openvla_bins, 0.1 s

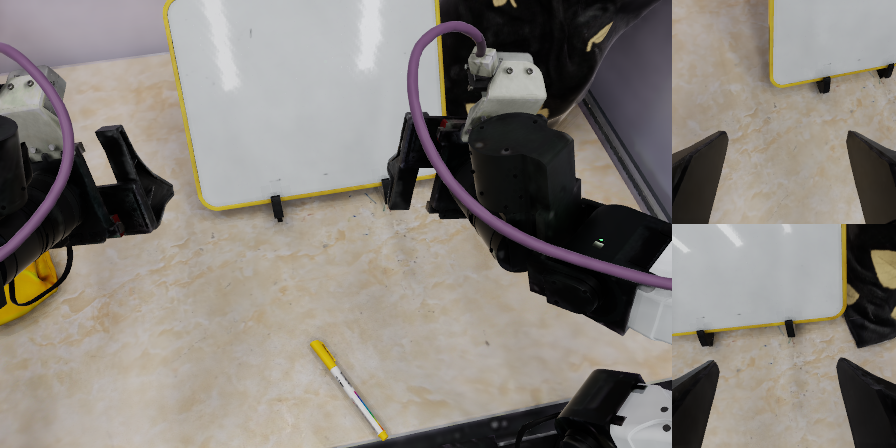R 105 -66 666, -23 -58 79, 97 -3 25, 87. L -219 -34 643, 22 -48 85, 95 -8 -30, 87. Camera 717, 0 -57 -82

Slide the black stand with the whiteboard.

129 131 129 127 128 124 255 132 128 132 126 126 127 255
